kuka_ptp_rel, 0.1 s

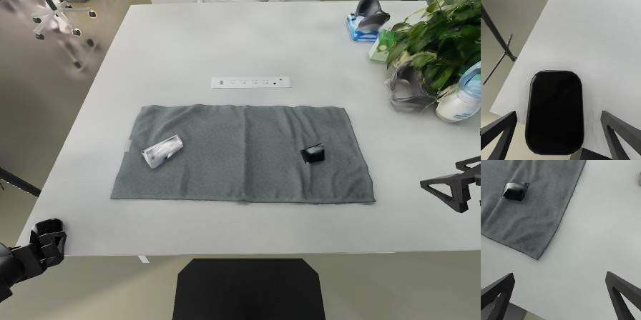R joints 23 42 -26 -114 -54 26 68, 402 -387 162, 52 24 -82, 42 -91 0, 99. L joints -44 -29 26 106 43 4 -32, 289 491 36, 62 21 -75, 34 -94 2, 92. Torso joints 64. Base. Camera 215 27 557, 49 1 -87, 0 -100 -1

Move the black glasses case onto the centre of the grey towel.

L: PTP_REL {A1 0.62, A2 -0.08, A3 -0.40, A4 -0.92, A5 -0.07, A6 -0.04, A7 0.06}
L: GRIP(92.0)
